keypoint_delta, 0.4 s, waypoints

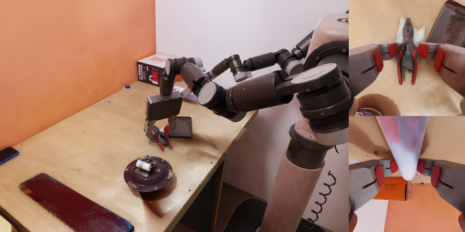R 78 728 1394, -51 72 47, -68 0 -73, 45. L -62 732 985, -13 94 31, 93 0 37, 39. Camera 752, 1 54 84, 100 -1 0

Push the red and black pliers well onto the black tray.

R522489486515525476524526480 L502504501487501494513501505
